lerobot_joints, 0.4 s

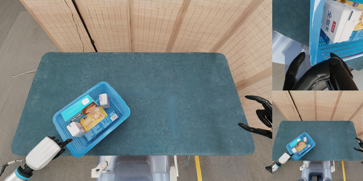R joints 10 -45 5 -94 -94 94 24, 360 -386 334, 44 66 -60, 71 16 69, 100, tips -26 71 136, -32 156 134, -34 78 85, -46 79 69, -62 78 62. L joints -8 -66 10 -82 118 89 11, 222 311 120, 5 -45 -89, 71 -61 35, 52, tips 22 90 122, 39 133 134, 37 79 83, 48 81 66, 63 82 57. Camera 263 -12 733, 38 1 -92, 3 -100 1
{"right_j1.pos": 9.6, "right_j2.pos": -44.8, "right_j3.pos": 5.2, "right_j4.pos": -93.9, "right_j5.pos": -94.4, "right_j6.pos": 93.7, "right_j7.pos": 23.8, "right_grip.pos": 100, "right_thumb_x.pos": -26.1, "right_thumb_y.pos": 71.4, "right_thumb_z.pos": 136.2, "right_index_x.pos": -31.8, "right_index_y.pos": 156.3, "right_index_z.pos": 134.0, "right_middle_x.pos": -34.5, "right_middle_y.pos": 78.1, "right_middle_z.pos": 85.4, "right_ring_x.pos": -46.4, "right_ring_y.pos": 78.9, "right_ring_z.pos": 69.4, "right_little_x.pos": -61.9, "right_little_y.pos": 78.2, "right_little_z.pos": 61.9, "left_j1.pos": -7.5, "left_j2.pos": -66.2, "left_j3.pos": 10.1, "left_j4.pos": -81.7, "left_j5.pos": 118.2, "left_j6.pos": 89.0, "left_j7.pos": 10.9, "left_grip.pos": 52, "left_thumb_x.pos": 22.5, "left_thumb_y.pos": 89.9, "left_thumb_z.pos": 121.5, "left_index_x.pos": 39.4, "left_index_y.pos": 132.9, "left_index_z.pos": 134.1, "left_middle_x.pos": 37.3, "left_middle_y.pos": 79.0, "left_middle_z.pos": 83.1, "left_ring_x.pos": 47.7, "left_ring_y.pos": 81.3, "left_ring_z.pos": 65.6, "left_little_x.pos": 63.1, "left_little_y.pos": 81.5, "left_little_z.pos": 56.9}

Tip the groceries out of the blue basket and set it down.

{"right_j1.pos": 9.6, "right_j2.pos": -44.8, "right_j3.pos": 5.3, "right_j4.pos": -93.8, "right_j5.pos": -94.4, "right_j6.pos": 93.7, "right_j7.pos": 23.9, "right_grip.pos": 100, "right_thumb_x.pos": -26.1, "right_thumb_y.pos": 71.4, "right_thumb_z.pos": 136.2, "right_index_x.pos": -31.8, "right_index_y.pos": 156.3, "right_index_z.pos": 134.0, "right_middle_x.pos": -34.5, "right_middle_y.pos": 78.1, "right_middle_z.pos": 85.4, "right_ring_x.pos": -46.4, "right_ring_y.pos": 78.9, "right_ring_z.pos": 69.4, "right_little_x.pos": -61.9, "right_little_y.pos": 78.2, "right_little_z.pos": 61.9, "left_j1.pos": -7.4, "left_j2.pos": -68.0, "left_j3.pos": 9.9, "left_j4.pos": -79.8, "left_j5.pos": 117.9, "left_j6.pos": 89.0, "left_j7.pos": 10.8, "left_grip.pos": 49, "left_thumb_x.pos": 22.5, "left_thumb_y.pos": 89.9, "left_thumb_z.pos": 121.5, "left_index_x.pos": 39.4, "left_index_y.pos": 133.8, "left_index_z.pos": 134.2, "left_middle_x.pos": 37.3, "left_middle_y.pos": 79.0, "left_middle_z.pos": 83.1, "left_ring_x.pos": 47.7, "left_ring_y.pos": 81.3, "left_ring_z.pos": 65.6, "left_little_x.pos": 63.1, "left_little_y.pos": 81.5, "left_little_z.pos": 56.9}
